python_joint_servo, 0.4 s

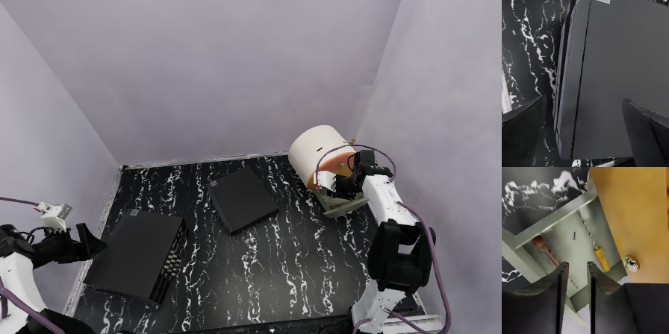R joints -14 106 88 -50 -26 -93, 437 -366 133, 44 34 -83, 90 -17 41, 19. L joints 47 84 76 -61 46 39, 274 445 198, 70 -30 -65, -14 -95 29, 84. Camera -48 -33 873, 65 -2 -76, -7 -100 -3
right.servo_j([-0.244, 1.852, 1.537, -0.866, -0.460, -1.615])
right.gripper.move(0.019)
left.servo_j([0.813, 1.459, 1.334, -1.068, 0.795, 0.674])
left.gripper.move(0.084)

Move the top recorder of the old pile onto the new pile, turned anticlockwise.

right.servo_j([-0.112, 1.680, 1.404, -0.821, -0.460, -1.300])
right.gripper.move(0.025)
